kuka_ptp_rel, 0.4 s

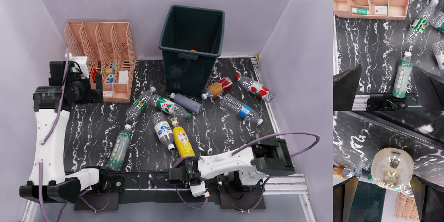R joints 91 87 43 -54 26 -105, 105 -95 54, 44 -11 -89, -25 94 -24, 88. L joints 0 68 89 -68 0 0, 266 307 315, 70 1 -71, 1 -100 0, 88. Camera -178 13 947, 51 0 -86, 0 -100 0

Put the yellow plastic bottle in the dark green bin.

R: PTP_REL {A1 -0.59, A2 0.88, A3 -1.01, A4 2.46, A5 0.01, A6 -0.95}
R: GRIP(88.6)
L: GRIP(88.6)
